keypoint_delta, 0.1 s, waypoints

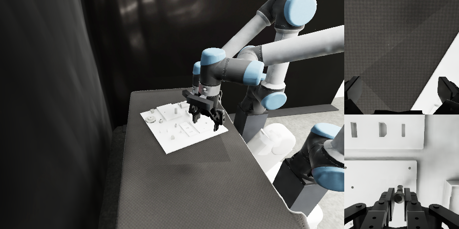R 140 633 894, 1 100 0, -45 1 89, 12. L 131 488 617, 0 100 0, -81 0 59, 85. Camera 696, 0 57 82, 100 1 0

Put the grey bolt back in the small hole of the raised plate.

R501481500494500510504500490 L500500500496500503503500497
